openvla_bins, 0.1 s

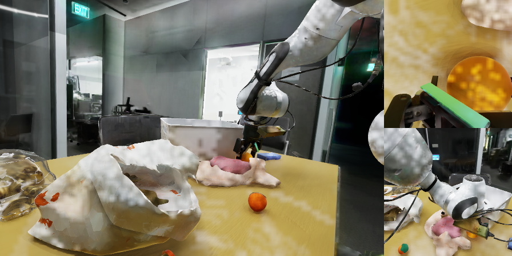R 229 141 890, -16 95 28, -81 4 -58, 87. Camera 267, 7 -99 -13

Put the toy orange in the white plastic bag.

128 128 128 128 128 128 243
